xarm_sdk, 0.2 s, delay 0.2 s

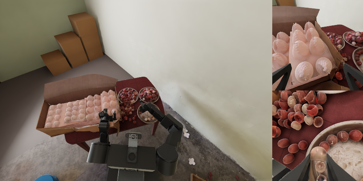R 510 -43 87, 19 41 -89, 68 -71 -18, 29. L 364 247 284, 93 2 -36, 3 -100 1, 99. Camera -110 -20 1204, 63 4 -78, 7 -100 1
right.set_servo_cartesian([509.8, -43.5, 87.2, -168.3, -24.2, 38.7])
right.set_gripper_position(244)
left.set_servo_cartesian([364.3, 247.3, 283.7, 178.8, -68.9, 2.5])
left.set_gripper_position(843)

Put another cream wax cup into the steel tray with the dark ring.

right.set_servo_cartesian([484.8, -99.8, 73.1, -168.7, -23.1, 37.6])
right.set_gripper_position(205)
